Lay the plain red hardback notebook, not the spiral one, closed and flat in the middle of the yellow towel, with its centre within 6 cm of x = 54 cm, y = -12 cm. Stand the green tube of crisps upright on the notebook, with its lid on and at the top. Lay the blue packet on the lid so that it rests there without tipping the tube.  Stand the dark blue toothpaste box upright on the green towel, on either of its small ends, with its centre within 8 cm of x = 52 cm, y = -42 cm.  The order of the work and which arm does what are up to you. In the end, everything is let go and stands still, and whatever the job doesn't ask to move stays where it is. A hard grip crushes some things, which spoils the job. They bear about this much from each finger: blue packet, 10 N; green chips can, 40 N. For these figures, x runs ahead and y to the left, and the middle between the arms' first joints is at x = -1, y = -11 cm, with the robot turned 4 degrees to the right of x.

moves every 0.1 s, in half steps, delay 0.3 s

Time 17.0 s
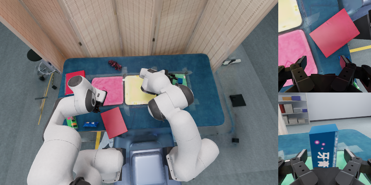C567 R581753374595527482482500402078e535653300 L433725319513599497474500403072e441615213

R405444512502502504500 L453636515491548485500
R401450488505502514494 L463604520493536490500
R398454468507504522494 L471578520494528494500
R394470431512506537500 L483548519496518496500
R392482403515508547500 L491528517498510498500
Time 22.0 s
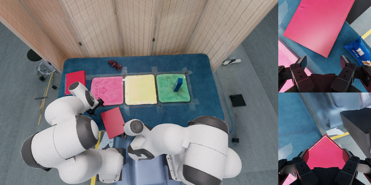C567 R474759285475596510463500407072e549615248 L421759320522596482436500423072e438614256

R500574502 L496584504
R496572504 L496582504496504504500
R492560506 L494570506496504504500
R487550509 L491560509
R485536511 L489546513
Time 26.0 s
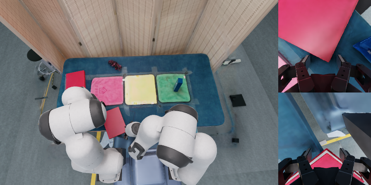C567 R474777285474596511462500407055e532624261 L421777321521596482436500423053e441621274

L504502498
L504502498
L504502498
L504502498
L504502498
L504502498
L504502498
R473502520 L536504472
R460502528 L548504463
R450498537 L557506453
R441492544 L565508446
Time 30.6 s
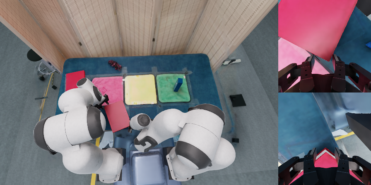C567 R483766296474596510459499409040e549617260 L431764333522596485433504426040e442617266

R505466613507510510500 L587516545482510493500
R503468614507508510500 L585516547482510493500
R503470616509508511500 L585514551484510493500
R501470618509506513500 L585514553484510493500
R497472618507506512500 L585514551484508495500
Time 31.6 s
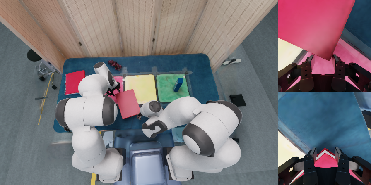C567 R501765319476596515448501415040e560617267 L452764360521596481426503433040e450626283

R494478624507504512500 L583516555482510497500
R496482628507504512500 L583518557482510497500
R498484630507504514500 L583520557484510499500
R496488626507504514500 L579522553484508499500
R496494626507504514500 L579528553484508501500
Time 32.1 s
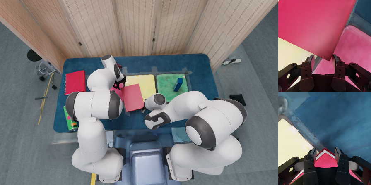C567 R509765330477596516444501417040e565618271 L462764375521596480423504437040e453633291

R492500624509502513500 L573532549484508501500
R487502617509502513500 L568534540484508501500
R481508609509500513500 L558538530484508501500
R474510599509498513500 L549540519484506501500
R468508590509498513500 L541538511484506501500
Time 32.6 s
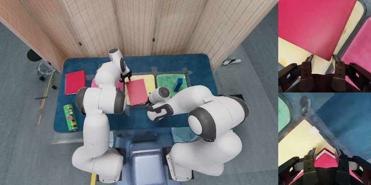C567 R517766342478596517439500420040e569621276 L473766389521596479420505440040e457643300

R465506584509496511500 L538532502484504501500
R461504578509496511500 L532528496484504501500
R459504574511496511500 L529524492484504501500
R458504572511496511500 L527524488486504501500
R456504569511494511500 L527524486486504501500
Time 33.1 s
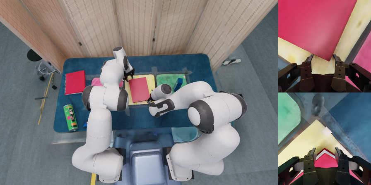C567 R521770349477596517438499422040e571624282 L477772397521595478419504442040e458652306

R456504567511494511500 L523522481486502501500
R454504565513494511500 L523520481486502501500
R454498563513494511500 L521514479486502501500
R454494563513494511500 L521512479486502501500
R454490563513494511500 L521512479486502501500
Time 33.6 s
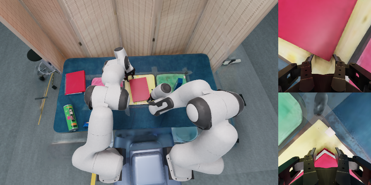C567 R521773350477596516437498422040e571626285 L478775398520595477419504442040e459656308

R454488563515494511500 L521512479488502499500
R454488563515494511500 L521510477488502499500
R454486561515494511500 L521510477488502499500
R454486561513494511500 L521510477488502499500
R454486561513494511500 L521510477488502499500
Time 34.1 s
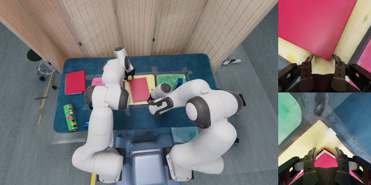C567 R521774351478596515437498422040e570627286 L478776399520595477419503442040e459657308

R454486561513494511500 L521510477488502499500
R454486561513494511500 L521510477488502499500
R454486561513494511500 L521510477488502499500
R454486561513494511500 L521510477488502499500
R456488559513496511500 L519510479488502499500
R456488557511496509500 L515510483490502499500
R459492554510496507500 L507510488492502500500
R461496548508498504500 L498508494494502500500
R465498540504498504532 L490508501496500500532
R470502532502500502532 L483506509498500500532
R478500525500502502529 L481502513500502500528
R489504511498502502521 L475498518500502502519
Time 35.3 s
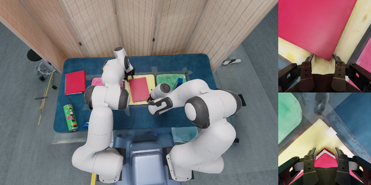C567 R520774351478596516438499422041e569627287 L477776399520595477419503442042e459657308

R500492500496502502512 L471480520500502502510
R506478492 L469464522
R513448487 L465436516498500504500
R519420479 L459412510498498506500
R534400466 L438404492493484514513
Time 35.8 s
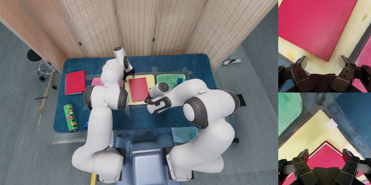C567 R518773353478596517438500421072e568627286 L477775400521595477419504441072e458657308

R545398457 L419404477489472521513
R547424457500496494500 L427434474491476519509
R562434444500496492500 L407454454486462527500
R568436434498496492500 L388470437480448535500
R573436428498494494500e297482287 L365476420475434543500
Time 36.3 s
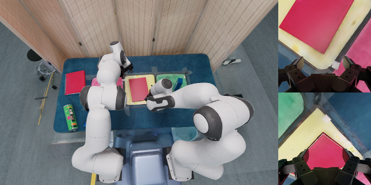C567 R518758352474595516436496423072e572620274 L471761400521595477424501435085e456651305

R577432423500494492500e291498275 L353474413473428544500
R564430434504492494500e316510290 L351472409473424546500
R547428449510492495500e353520315 L353470409473424546500
R528444470512492493500 L357472409473424548500
R517468481508494493500 L359474411473422548500
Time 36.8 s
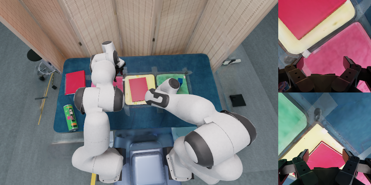C567 R528750343475596511435492424072e559614254 L452757390512595471453479414085e454644301

R511490485504494496500 L359476411473422548500
R507502488 L359476413473422548500
R505506490 L359478413473424548500
R502508492500496504500 L359478415471424548500
R502506494 L359482415471422548500
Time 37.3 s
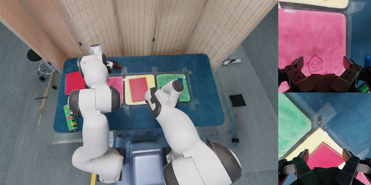C567 R532741339480597516436500423072e543616233 L427754374506591459507458409085e450640298

R500504496 L357486419471422548500
L353492421471422548500
L353496421469424548500
L352500423469424548500
L352500427467424548500
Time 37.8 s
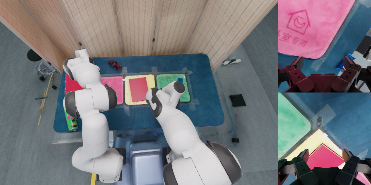C567 R533742338478596516437499422072e542616232 L404751358508585447560454434085e446640298

L352500431467424548500
L354502435467422548500
L356504437469422546500
L357508439469422546500
L369508448471428542500
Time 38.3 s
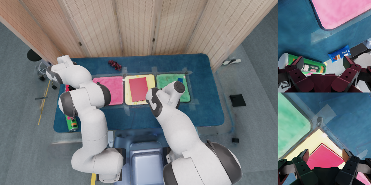C567 R532742338478596516438499422072e542616232 L379751341516578439592466481085e438644301

L379510455474436538500
L406508470478452531500
L429506484481464523500
L456500499485478515500
L471498508489488511500
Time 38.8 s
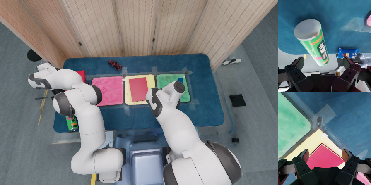C567 R532742338478596516437499422072e542616232 L357753327527573437595490529085e426653305

L479496511491496509500
L483494509494498508500
L484492507494498506500
L484492505494498506500
L484494505496498504500
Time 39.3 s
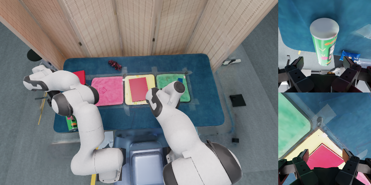C567 R532742338478596516437499422072e542616232 L352754326530572437592497540085e422658306

L488498505
L492500504
hold
hold
hold
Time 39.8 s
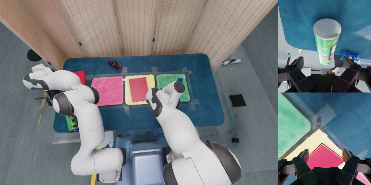C567 R532742338478596516437499422072e542616232 L350753326529571436591500541085e421660307

hold
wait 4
L504498500
L504498500
L506500498
L508500496
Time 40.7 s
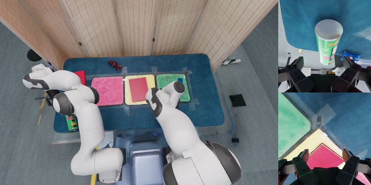C567 R532742338478596516438499422072e542616232 L349754326529571435591500541085e421661307

L512502493
L517504489
L523506485
L529508482
L529510482502500500500
L527512484
L519524487
L515536491
L510554493
L508568494
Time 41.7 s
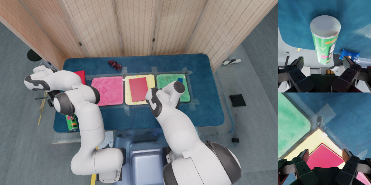C567 R532742338478596516438499422072e542616232 L353755324531569435591499542085e422660307

L504576496
L500580496
L496572496
L494562496
L492548498
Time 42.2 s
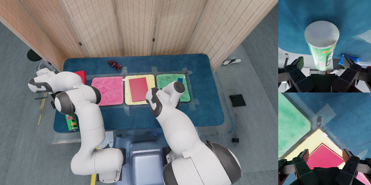C567 R532742338478596516437499422072e542616232 L355762324531570436591498542085e423661308

L492536500
L492526502
L492520504
L492518504
L492518504
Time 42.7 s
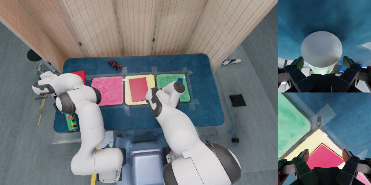C567 R532742338478596516437499422072e542616232 L355770323531570436591498542085e422665309

L494516502502500504460
L496512500500500502460
L498508498500500502461
L500502498500500500471
L500500498500500500479
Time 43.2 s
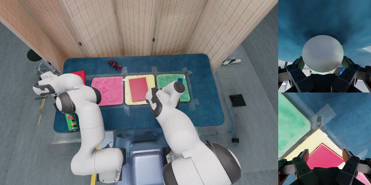C567 R532742338478596516437499422072e542616232 L354772323530571436591500542076e422665309

L500502498500500500483
L500502498500500500483
L500502498500500500483
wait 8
L500496498
L500488498
L500470498
L500450498
L500422496
L502398496
L506386492
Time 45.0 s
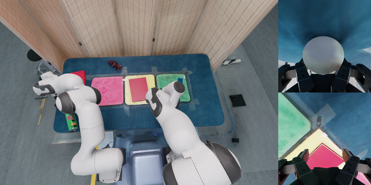C567 R532742338478596516437499422072e542616232 L354772323530571436591500542058e422665309

L511384489
L513404487494502498490
L515422483494502498490
L515446479492502498490
L513460477492502498490
